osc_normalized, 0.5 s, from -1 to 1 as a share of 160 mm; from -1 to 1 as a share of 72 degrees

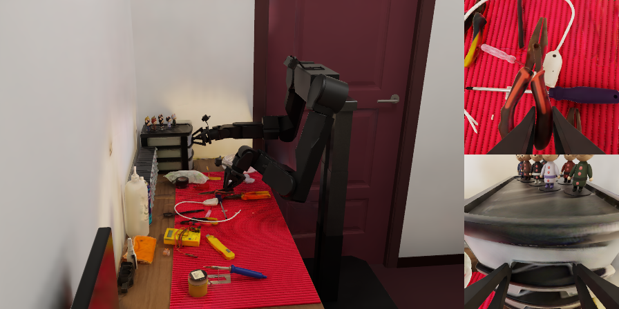R 493 -401 151, 98 0 -20, 0 -100 0, 68. L 364 57 77, 51 12 -85, 15 -99 -5, 18. Camera 514 1786 862, -9 -93 -34, -99 10 0

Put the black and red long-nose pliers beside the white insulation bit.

[0.000, 0.000, 0.000, 0.000, 0.000, 0.000, -0.99, -0.588, 0.355, -0.040, 0.010, -0.002, 0.012, 1.00]
